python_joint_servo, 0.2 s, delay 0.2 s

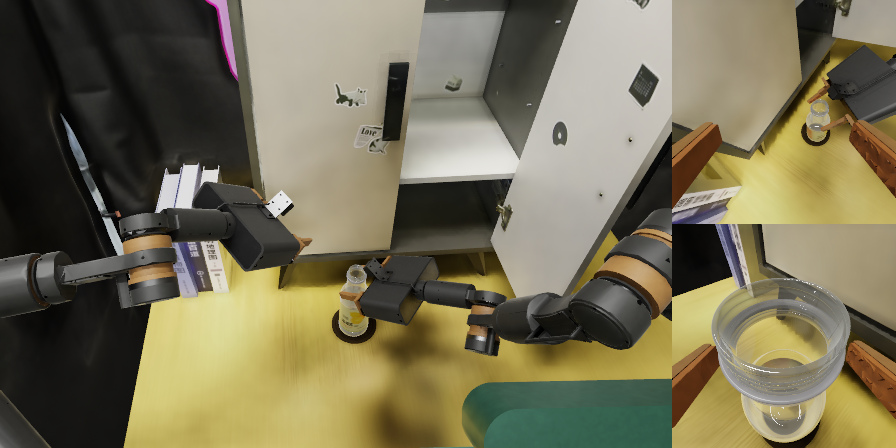R joints 20 132 85 79 147 45 -146, 517 94 163, 50 73 -47, 82 -57 -1, 72. L joints -27 43 4 -125 -78 52 -34, 477 214 370, 59 -53 -61, -76 -62 -19, 72. Camera -65 163 927, 70 -3 -72, -3 -100 1
right.servo_j([0.350, 2.297, 1.491, 1.385, 2.560, 0.787, -2.553])
right.gripper.move(0.072)
left.servo_j([-0.468, 0.749, 0.072, -2.186, -1.357, 0.907, -0.600])
left.gripper.move(0.072)

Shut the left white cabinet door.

right.servo_j([0.480, 2.279, 1.528, 1.525, 2.526, 0.850, -2.528])
